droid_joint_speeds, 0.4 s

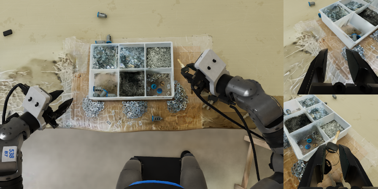R joints -58 -61 24 -10 67 51 21, 345 -71 81, 49 69 -53, 81 -59 -2, 21. L joints 10 80 41 -14 -57 46 -43, 276 253 70, 66 -49 -57, -59 -81 0, 32. Camera 147 6 695, 21 6 -98, 2 -100 -6

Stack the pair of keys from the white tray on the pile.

[0.73, -0.65, -0.30, 0.15, -0.43, -0.54, 1.12, 0.86, 0.00, 0.00, 0.00, 0.00, 0.00, 0.00, 0.00, 0.60]
